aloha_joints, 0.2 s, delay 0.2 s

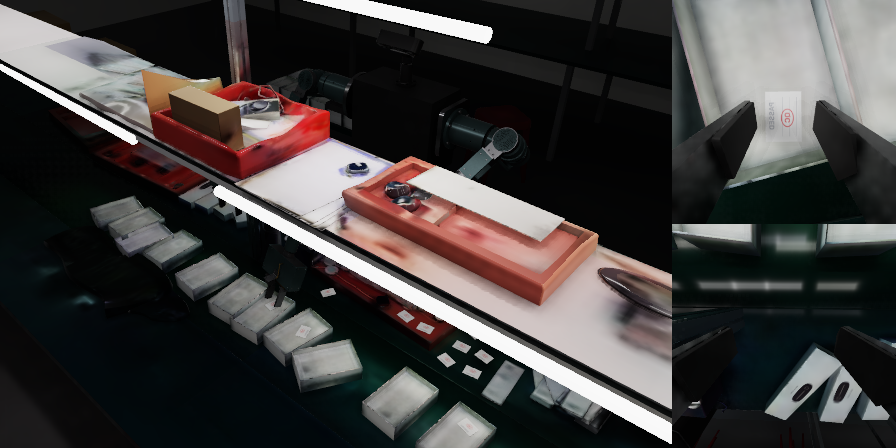R joints -70 74 101 -113 17 132 -5, 434 -415 163, 4 2 -100, 1 -100 -2, 80. L joints -130 -114 157 -47 -8 72 -58, 585 -40 55, 40 -7 -91, -18 -98 0, 45. Camera 1503 1042 1302, -62 -55 -56, -67 75 0
[-2.264, -1.985, 2.741, -0.828, -0.136, 1.249, -1.005, 0.56, -1.225, 1.293, 1.768, -1.967, 0.302, 2.312, -0.083, 1.00]

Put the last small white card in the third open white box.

[-2.270, -1.980, 2.736, -0.861, -0.139, 1.278, -1.002, 0.55, -1.225, 1.293, 1.768, -1.967, 0.302, 2.312, -0.083, 1.00]
